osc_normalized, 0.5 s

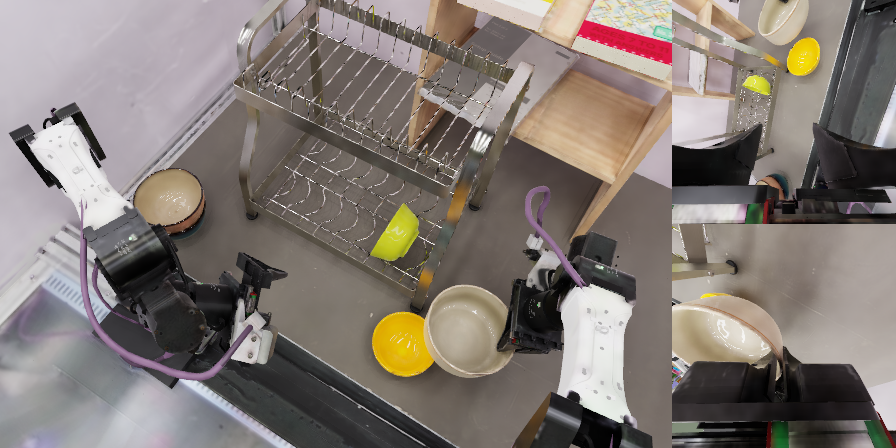R 225 -234 118, 6 33 -94, 36 -89 -28, 8. L 58 83 226, 57 -64 -52, -77 -20 -60, 77. Camera -165 -161 984, 43 27 -86, 53 -85 0

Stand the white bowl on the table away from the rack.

[0.223, -0.295, -0.232, -0.090, -0.049, -0.075, 1.00, 0.199, -0.071, -0.100, -0.243, 0.284, 0.149, -0.58]
